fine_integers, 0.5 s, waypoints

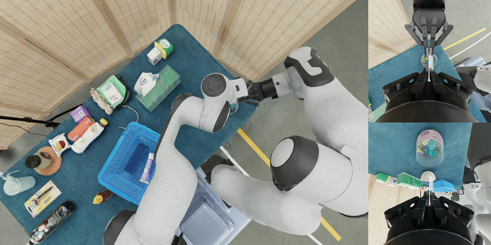R 286 -520 198, 35 79 -50, -91 41 0, 3. L 311 -465 218, -15 -31 -94, -91 40 1, 3. Camera 288 -201 1016, 8 -6 -99, -62 -79 0
28615,-52017,19764,-11839,18217,6838,268,31082,-46459,21827,15476,-23708,2657,275

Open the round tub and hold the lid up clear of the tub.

28763,-52129,19619,-11809,18111,6859,0,31227,-46414,21690,15488,-23744,2675,0
